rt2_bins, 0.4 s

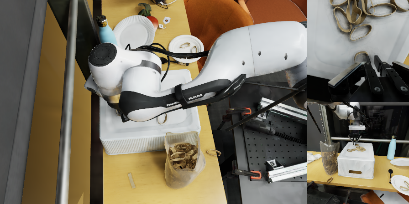R 773 -12 179, -3 0 -100, -43 90 2, 17. Camera 640 332 985, 4 -44 -90, -100 -6 -1

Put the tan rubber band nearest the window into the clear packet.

0 128 128 124 128 128 129 208
